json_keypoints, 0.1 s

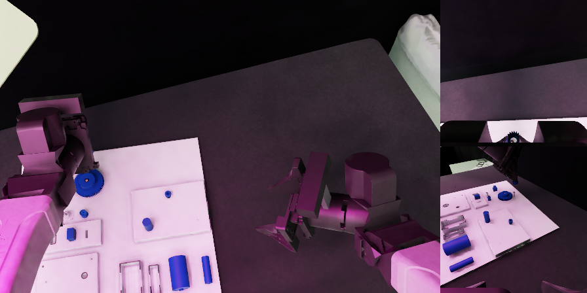R 335 -159 108, 56 72 -42, 79 -61 0, 73. L 566 137 86, 76 -15 -63, -20 -98 0, 13. Camera 158 -2 769, 44 -15 -89, -32 -95 1
{"right": {"points": [268.1, -244.9, 157.8, 298.0, -130.1, 107.8, 371.9, -187.1, 108.2]}, "left": {"points": [474.8, 155.8, 162.0, 562.9, 121.3, 86.4, 569.4, 153.5, 86.4]}}

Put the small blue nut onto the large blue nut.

{"right": {"points": [268.0, -245.0, 157.9, 297.7, -130.0, 107.8, 372.1, -187.5, 108.1]}, "left": {"points": [476.8, 158.0, 138.1, 560.9, 131.2, 56.1, 564.7, 150.8, 56.1]}}
